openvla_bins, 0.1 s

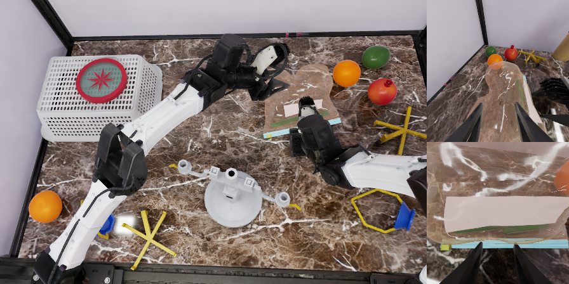R 242 -33 907, -6 -40 91, 99 -17 -1, 50. L 176 -166 857, 91 -6 41, 25 87 -43, 51. Camera 850, -7 -41 -91

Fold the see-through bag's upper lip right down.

127 130 123 128 128 128 72 128 128 128 128 129 128 135
